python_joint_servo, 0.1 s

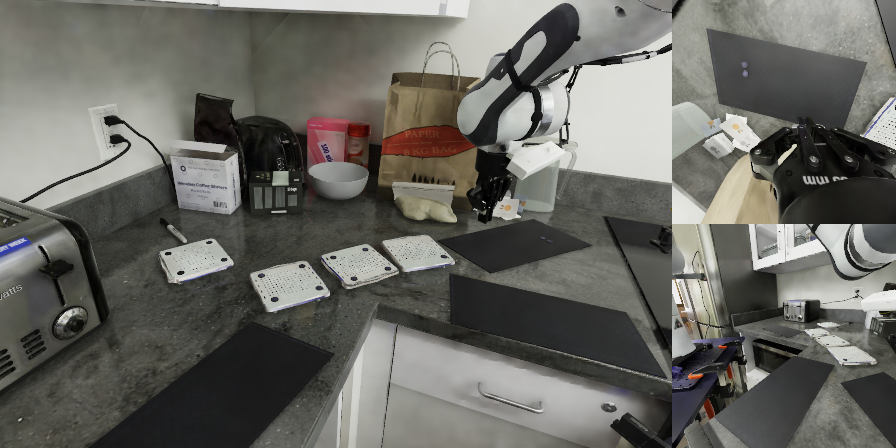R joints -21 47 4 -88 -13 140 -28, 692 -236 61, 6 -13 -99, -30 94 -14, 11. Camera 42 357 447, 84 -30 -46, -33 -95 3
arm.servo_j([-0.371, 0.816, 0.075, -1.535, -0.235, 2.444, -0.482])
arm.gripper.move(0.011)

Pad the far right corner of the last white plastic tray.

arm.servo_j([-0.344, 0.750, 0.094, -1.601, -0.211, 2.406, -0.431])
arm.gripper.move(0.000)
